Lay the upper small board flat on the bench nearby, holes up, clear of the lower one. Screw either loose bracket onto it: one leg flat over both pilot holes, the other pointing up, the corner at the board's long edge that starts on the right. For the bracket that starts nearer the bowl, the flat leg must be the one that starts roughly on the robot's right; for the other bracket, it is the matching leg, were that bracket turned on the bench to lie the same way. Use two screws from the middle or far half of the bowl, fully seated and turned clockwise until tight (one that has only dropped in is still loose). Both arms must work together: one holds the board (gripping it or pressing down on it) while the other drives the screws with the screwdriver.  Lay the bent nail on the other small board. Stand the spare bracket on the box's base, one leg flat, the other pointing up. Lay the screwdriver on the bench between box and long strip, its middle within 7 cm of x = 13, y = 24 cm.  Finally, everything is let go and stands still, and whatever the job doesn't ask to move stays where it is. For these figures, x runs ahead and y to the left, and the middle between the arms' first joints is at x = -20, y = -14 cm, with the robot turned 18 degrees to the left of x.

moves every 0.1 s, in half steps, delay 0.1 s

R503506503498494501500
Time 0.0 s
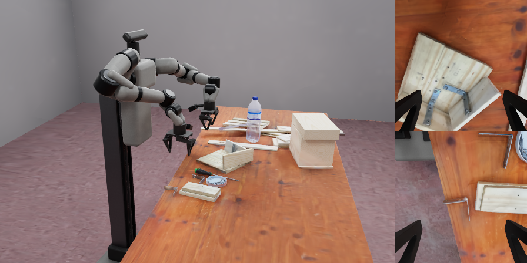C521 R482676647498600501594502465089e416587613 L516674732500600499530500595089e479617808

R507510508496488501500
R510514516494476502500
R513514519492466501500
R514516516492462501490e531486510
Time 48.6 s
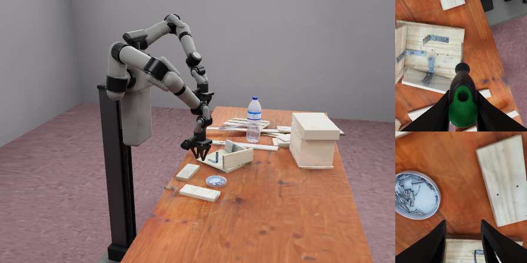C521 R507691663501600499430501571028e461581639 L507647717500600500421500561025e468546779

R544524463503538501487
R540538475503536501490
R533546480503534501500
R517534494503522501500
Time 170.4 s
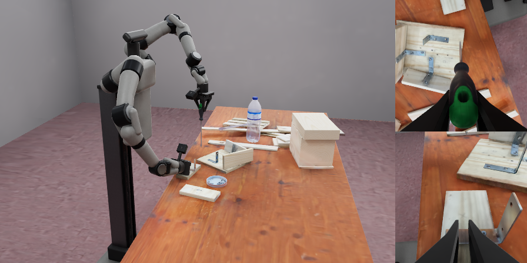C521 R489707683537534587592501460010e429621619 L507647717500600500421500561025e468546779

R488500502
R490500501
R493500498
R494504500
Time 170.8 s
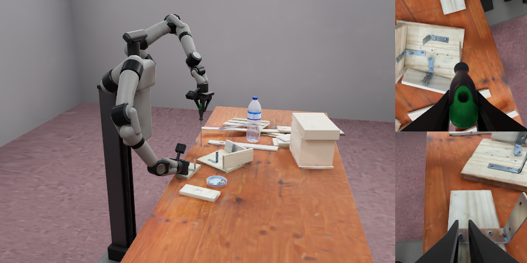C521 R488707683537534586592501460010e428621619 L507647717500600500421500561025e468546779

R494506500
R496508501
R498508501
R498510501
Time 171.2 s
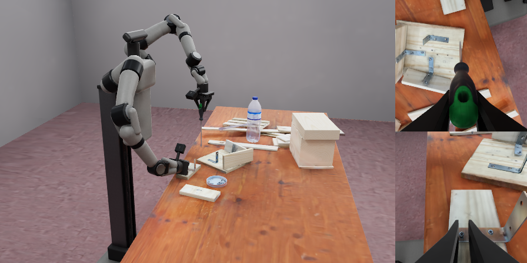C521 R488707682537534586592501460010e428621619 L507647717500600500421500561025e468546779

R498508505
R498502507
R499502504
hold
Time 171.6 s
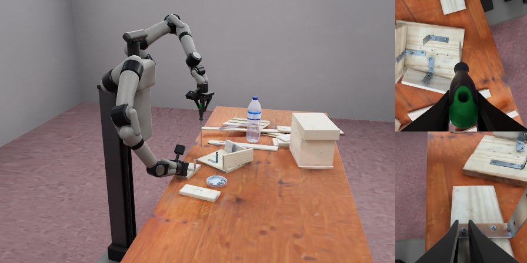C521 R487708683537534586592501461010e428622619 L507647717500600500421500561025e468546779

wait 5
R502500499
R502502499
hold
hold
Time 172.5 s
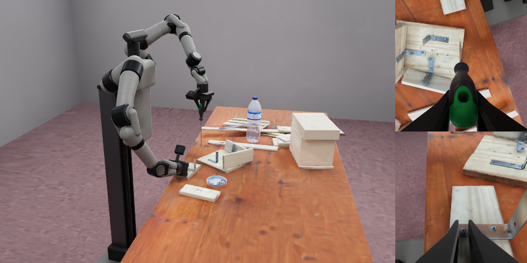C521 R487709683537534587592501461010e428622619 L507647717500600500421500561025e468546779

hold
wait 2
R502500499499500498490
R502500499499500498490
R500500500500502500495
